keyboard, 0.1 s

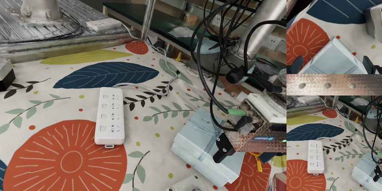R 262 264 186, 0 100 0, -99 0 -11, 109. Camera 368, 13 61 78, 98 -21 0

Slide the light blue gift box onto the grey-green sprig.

> f8
